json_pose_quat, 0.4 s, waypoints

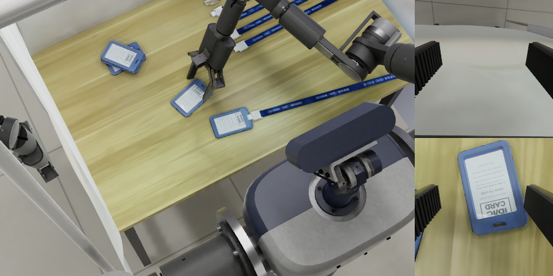R 515 -12 50, -15 45 -88, 99 8 -13, 72. L 455 422 226, 25 -2 -97, 97 6 25, 74. Camera -137 310 1518, 32 -17 -93, -48 -88 0
{"right": {"position": [0.515, -0.012, 0.050], "rotation": [0.213, -0.670, -0.702, -0.114], "gripper": 0.072}, "left": {"position": [0.455, 0.422, 0.226], "rotation": [0.098, 0.681, 0.722, 0.078], "gripper": 0.074}}

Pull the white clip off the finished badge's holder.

{"right": {"position": [0.498, -0.027, 0.046], "rotation": [0.205, -0.811, -0.546, -0.051], "gripper": 0.075}, "left": {"position": [0.454, 0.420, 0.226], "rotation": [0.097, 0.682, 0.721, 0.078]}}
